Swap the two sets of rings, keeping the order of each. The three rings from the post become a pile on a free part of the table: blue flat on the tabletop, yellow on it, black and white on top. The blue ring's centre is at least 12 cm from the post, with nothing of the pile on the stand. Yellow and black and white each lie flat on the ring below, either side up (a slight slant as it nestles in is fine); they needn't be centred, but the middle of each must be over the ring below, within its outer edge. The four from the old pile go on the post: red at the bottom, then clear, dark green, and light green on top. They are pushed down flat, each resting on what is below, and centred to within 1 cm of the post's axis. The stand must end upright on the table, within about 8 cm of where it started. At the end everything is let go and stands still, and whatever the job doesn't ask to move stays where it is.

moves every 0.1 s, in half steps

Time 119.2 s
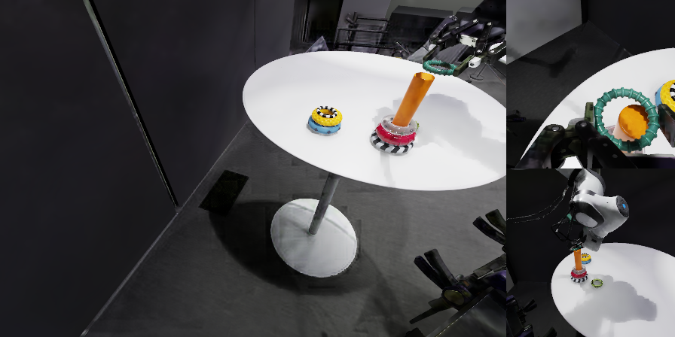C546 R595547367431563466456501590064e648444286

R477512527
R482512523
R485510520
R489510518
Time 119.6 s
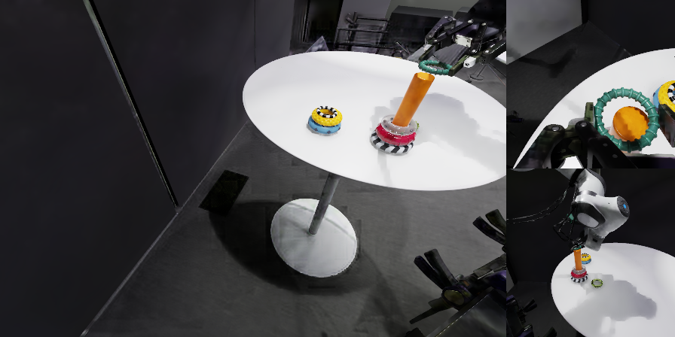C546 R594548368431563465456501590064e648444288

R489510518
R489510516
R490508514
R492506509
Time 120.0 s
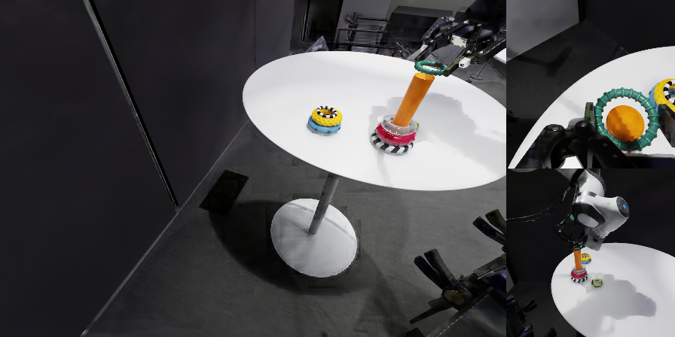C546 R592549370431564467457501590064e648445288

R497504505
hold
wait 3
R500512500
R501526502
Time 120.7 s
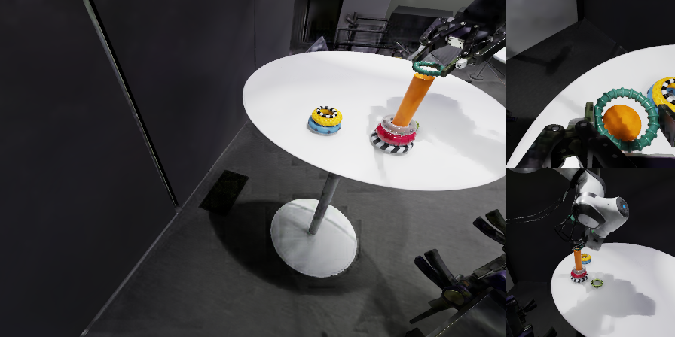C546 R592549370431564467458501591064e647445289

R501544502
R500558500
R499576498
R499590498
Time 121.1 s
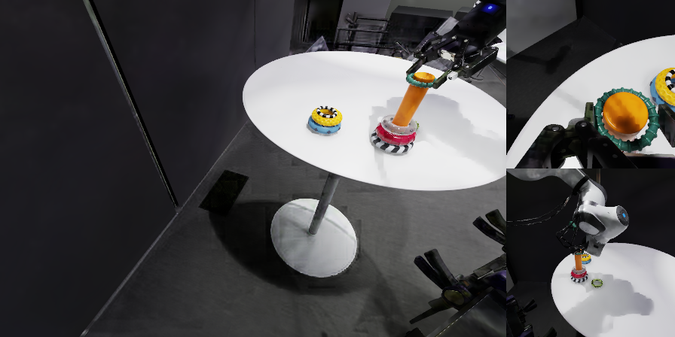C546 R592557371431565467459502591064e647448293

R499582496503496503490
R501580496503494503490
R501572496503494503490
R501562497505496503490
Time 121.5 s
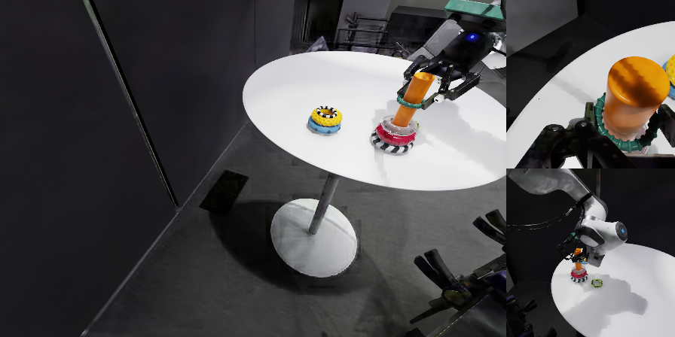C546 R593570370431564467459503591064e647452298

R500552500505496503490
R500540500505496503490
R499532498505496503490
R499526498505496503490
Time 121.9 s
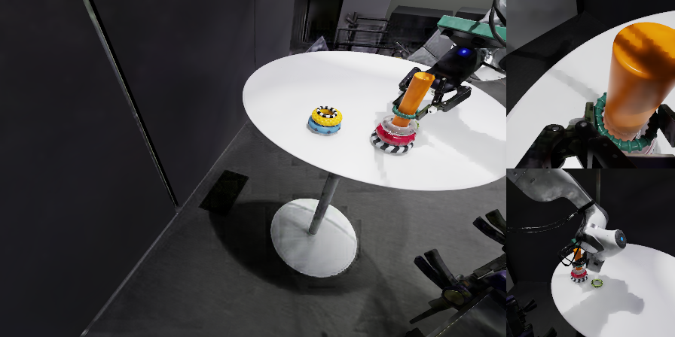C546 R593576370431564467459503591064e646455301

R499522496505496503490
R499522496505494503490
R499522496505494503490
R499522496505496503490
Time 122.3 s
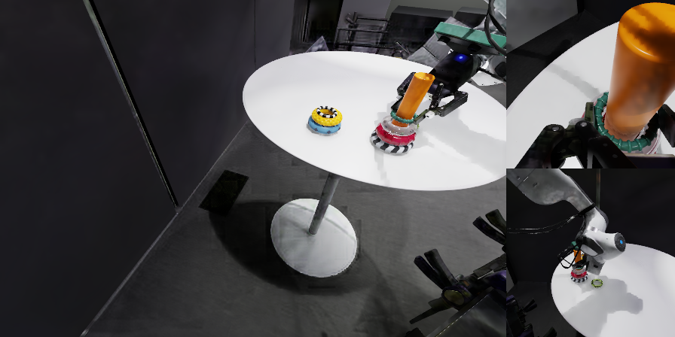C546 R593579370431564467459503591064e646456303

R499520496505496503490
R499514496505496503490
R499508496505496503490
R499504496505496503490
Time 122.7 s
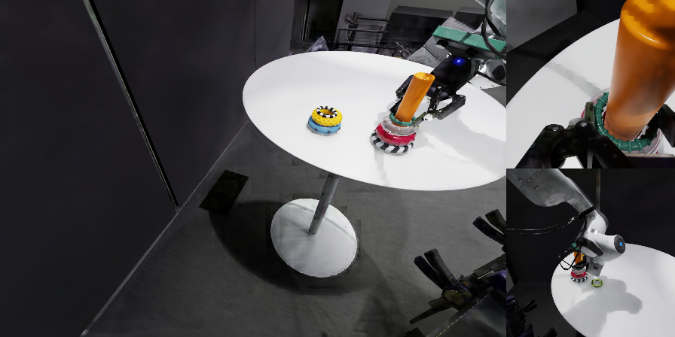C546 R593580370431564467459503591064e646457303

R499504496505496503490
R501504496505496503490
R501504496505496503490
R501504496
R501504496
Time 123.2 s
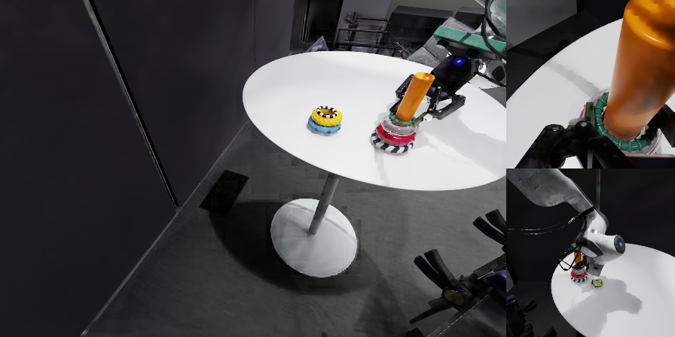C546 R593580370431564467458501591064e646457303

R501504496
R501504496
R501504496
R503504495500500500525
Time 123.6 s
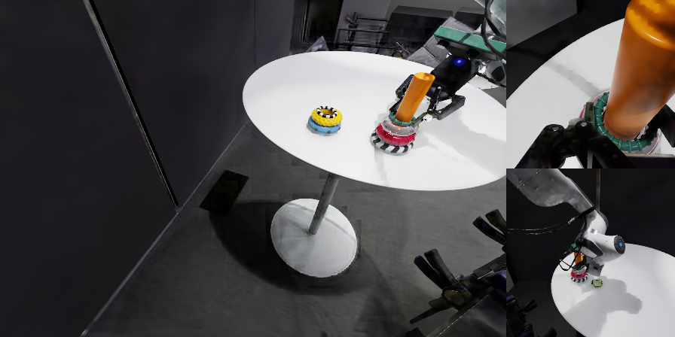C546 R593580370430564467457500591064e646457303

R503504495500500500525
R503504495500500500525
R501502497498500501518
R498496501498500501510
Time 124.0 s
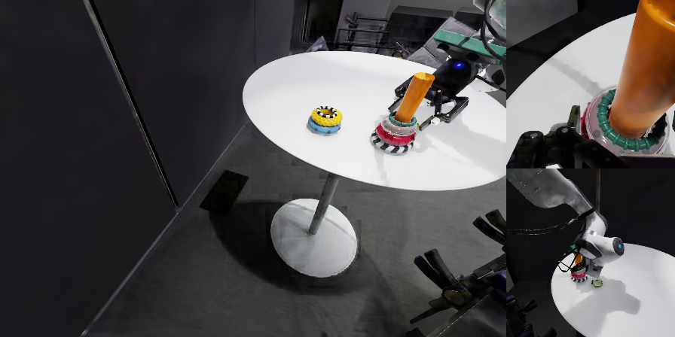C546 R593582369431564467457500590088e646457304

R499492504
R499492504
R499492504
R499492504
R499492503
R498494501
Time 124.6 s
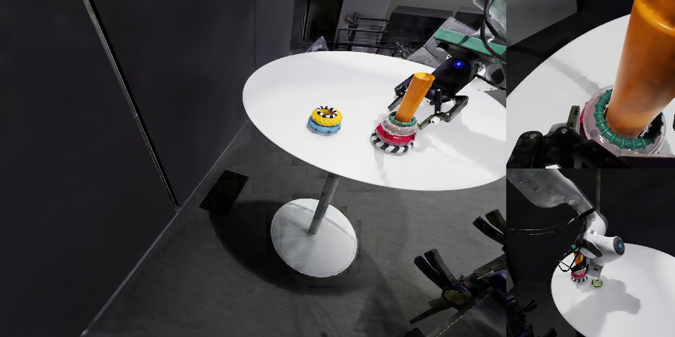C546 R593582370431564468457500590088e646457304

R499494498
R519488506
R539480516
R562486534
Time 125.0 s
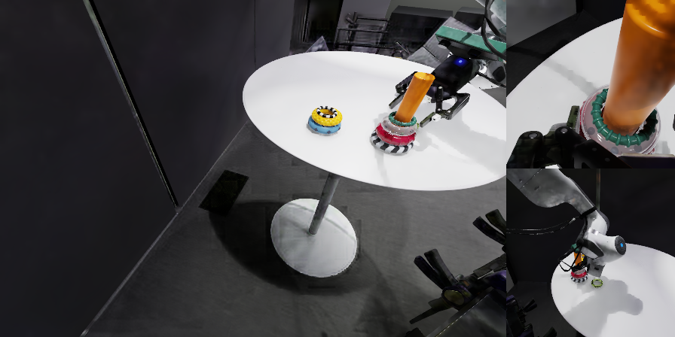C546 R594580371430564468458499591088e647457304

R581498547
R587510553
R578536556
R566558558497496497500
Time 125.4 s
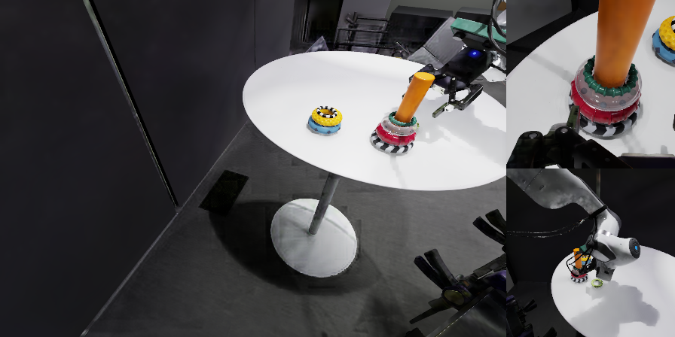C546 R606579379429564470460499592088e651460307

R556572559497494497500
R541564547497492497500
R535562541497492499500
R531558536497492499500
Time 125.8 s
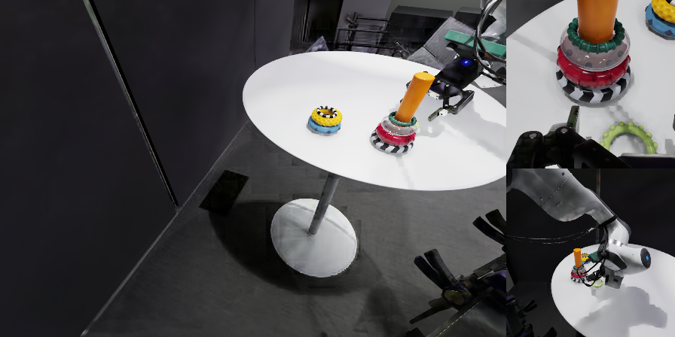C546 R610586386429564469460500592088e653468313

R529552530499494498500
R528548527499494498500
R525538517499494498500
R520534510499494498500
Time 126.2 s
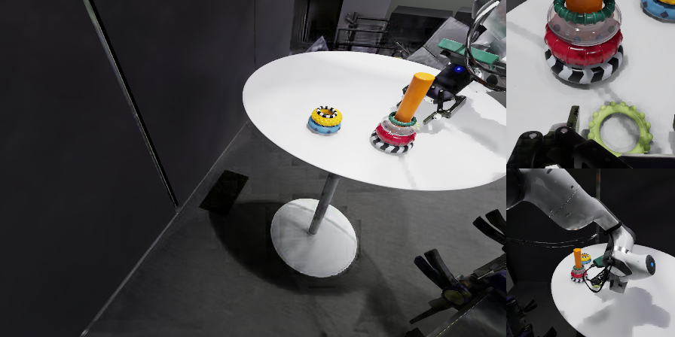C546 R613592390429564469460500592088e654474317

R516530503499494498500
R514530497499492498500
R511530496499492498500
R511530496499492498500
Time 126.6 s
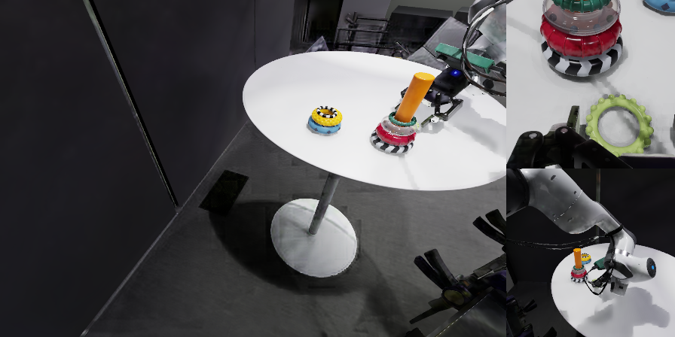C546 R613595391429563469460500592088e654477319

R509532495499494498500
R509528495501494497500
R509522495501494497500
R509516497501494497500
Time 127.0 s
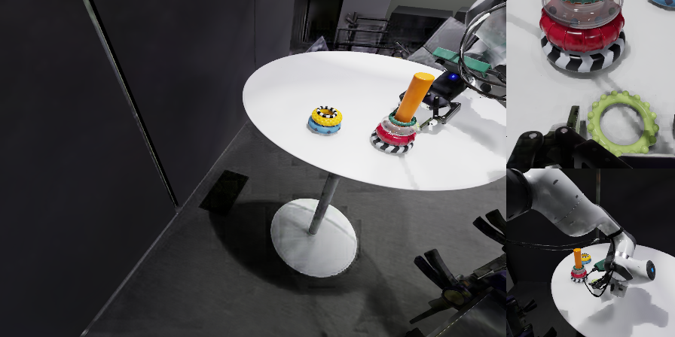C546 R613598391429563468460501592088e654479319

R510514499503494497500
R510512499503494497500
R509514497501494497500
R508512497502494499500
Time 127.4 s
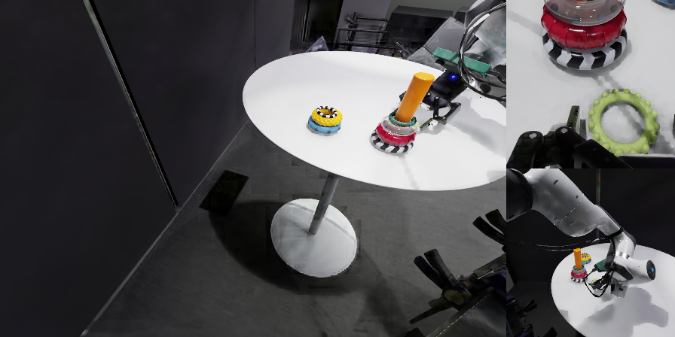C546 R614598391430564467458501591088e654479320

R506510498
R504506501
hold
hold
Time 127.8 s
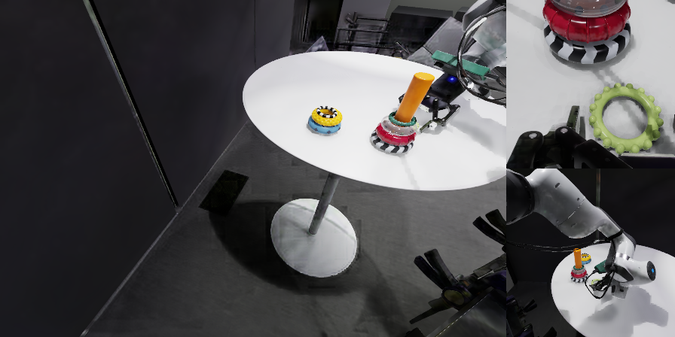C546 R614600391431564467457500590088e654480320

R502496499
R501496497
R501496496
R499496496
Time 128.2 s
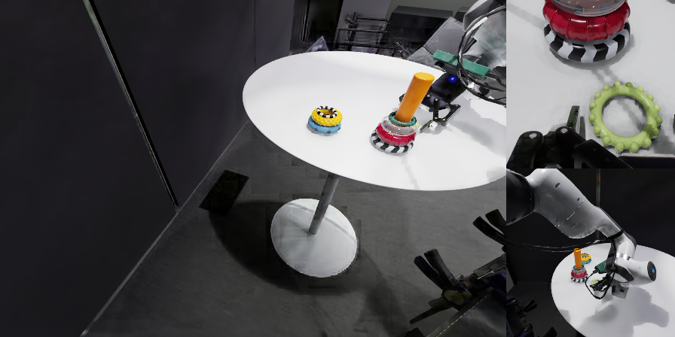C546 R614600391431564467457500590088e654480320

R499496496
hold
hold
R499498498500500500460
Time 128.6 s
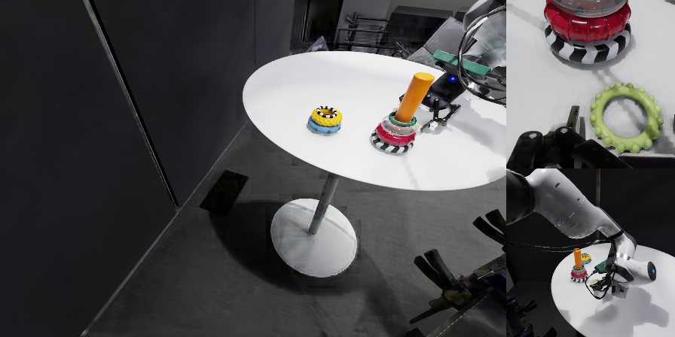C546 R614599391431564467457500590088e654480320

R499498498500500500460
R500498500500500500460
R500498500500500500460
R499500498499500498460
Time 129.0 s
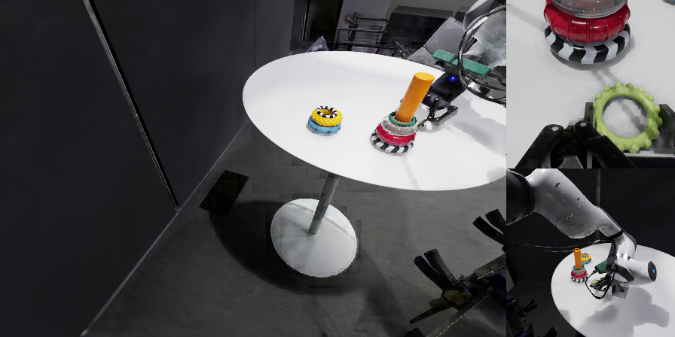C546 R614599391430564467457500590064e654480320

R499500498499500498460
R499500498499500498460
R499500498499502498460
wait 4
R497480499
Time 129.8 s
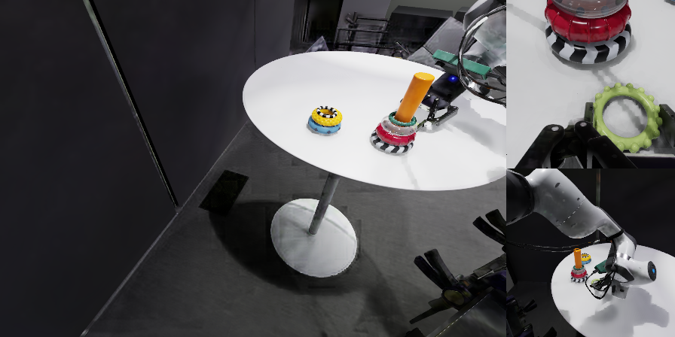C546 R614599390431564466457500590064e654480320

R497462499
R494426496
R491396492
R487370485
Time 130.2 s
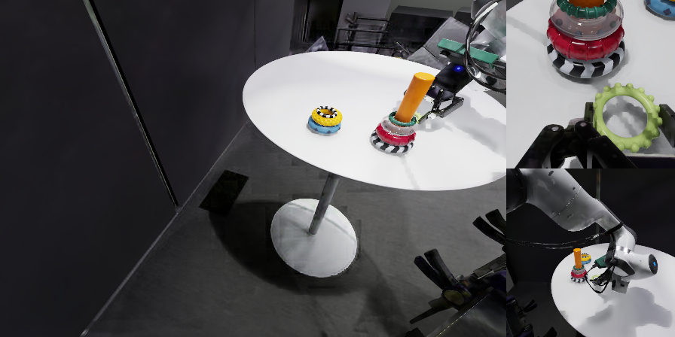C546 R614590391430564467457500590064e654474317

R485356480
R481352475
R479354469
R476358466
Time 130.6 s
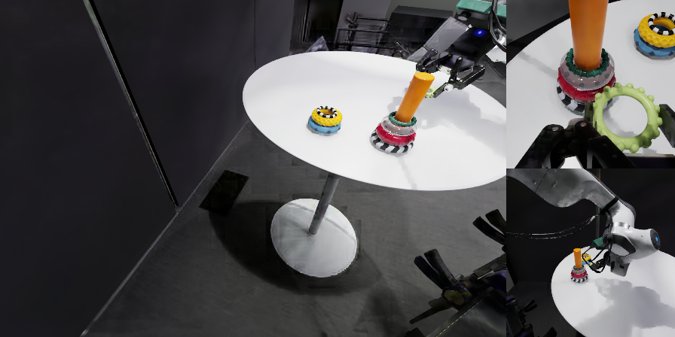C546 R611568389431564467457500590064e653462309

R473360463
R460378448
R445392436
R439432432
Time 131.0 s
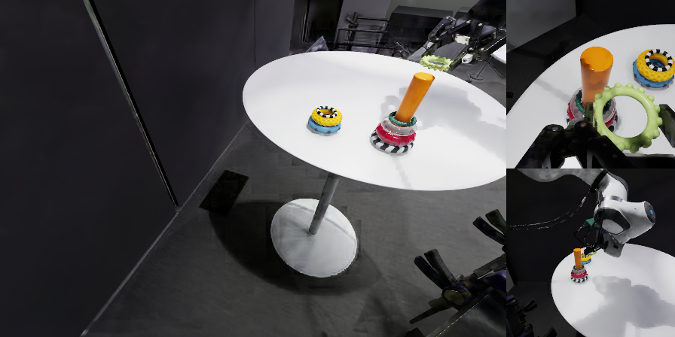C546 R605550383431564467457500590064e651452299

R443464437
R451488449
R461502466
R468504481503506501490
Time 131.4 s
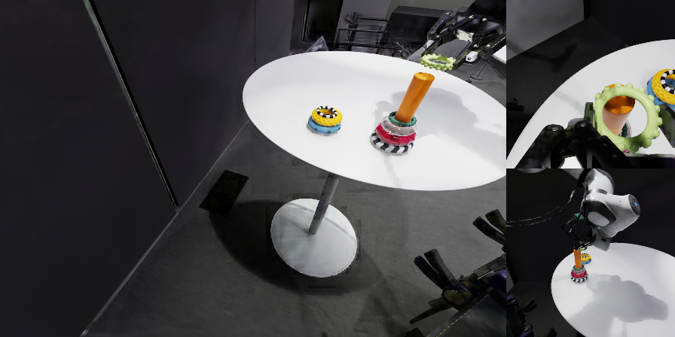C546 R598548373433565464454502589064e649447292

R472500491503506503490
R473498496503506503490
R475496500503508503490
R475496502503508503490
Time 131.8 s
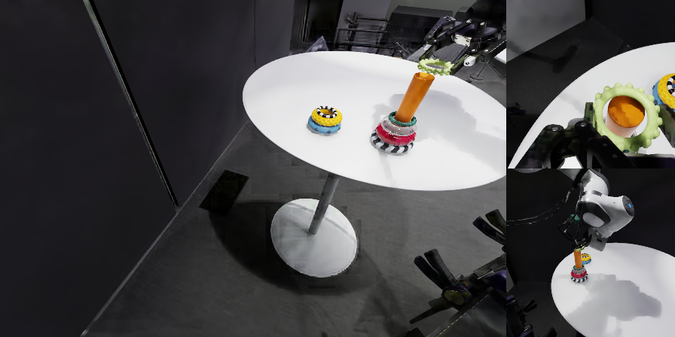C546 R596549370433565464454503589064e648446290

R475496502503508503490
R475496502503506503490
R479496507503506503490
R482494510503506503490
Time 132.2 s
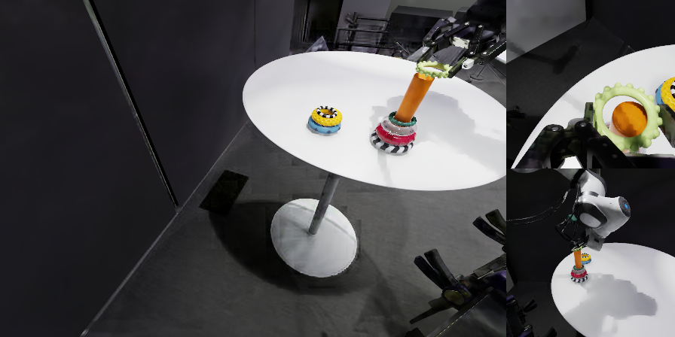C546 R594549368433565463454503589064e648445289

R486494515504508505490
R489492516504508505490
R489492516503508503490
R491492516503506503490
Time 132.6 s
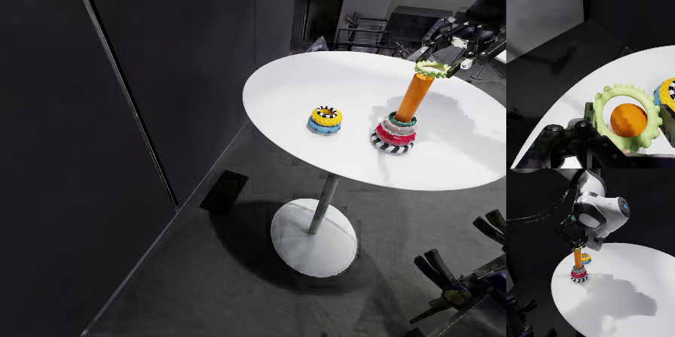C546 R593549369432564465456502590064e648445289

R492494513503504503490
R494496508
R497498505
hold
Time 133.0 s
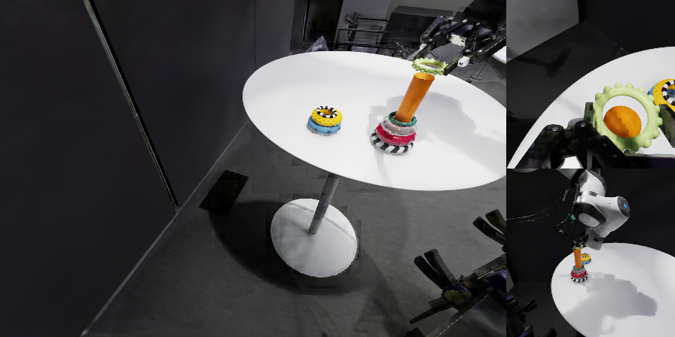C546 R592548370431564467457501590064e648445289

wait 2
R501514504
R502526506
R502542506
R499556504
